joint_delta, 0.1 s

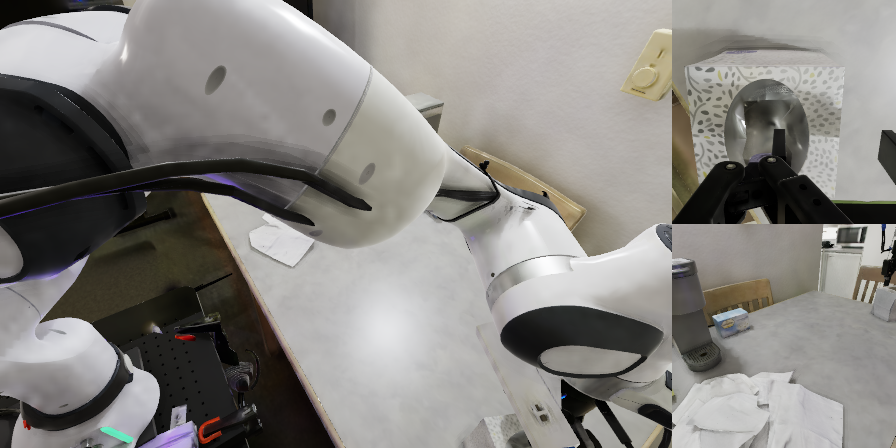R joints -38 33 1 -94 -1 126 -12, 539 -409 163, -2 1 -100, 44 90 0, 64. Camera 217 -400 686, 41 62 -67, 84 -54 0

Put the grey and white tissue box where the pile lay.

R500525500507499528500501
